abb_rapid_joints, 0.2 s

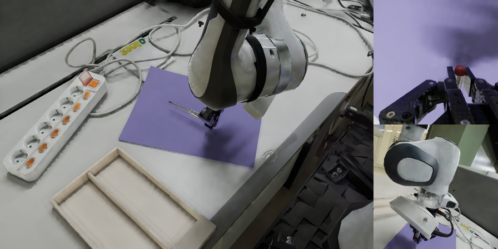R joints -21 21 17 -157 20 186 -37, 403 -43 36, 15 3 -99, -18 98 1, 18. Camera 114 350 608, 44 -46 -77, -73 -69 0
MoveAbsJ [-21.0,20.9,17.0,-157.5,20.0,186.4,-36.7], vmax, fine, tool0;
g_MoveTo 18.3;

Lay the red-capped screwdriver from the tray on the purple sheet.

MoveAbsJ [-20.9,25.5,16.0,-155.4,19.1,189.9,-37.7], vmax, fine, tool0;
g_MoveTo 0.1;
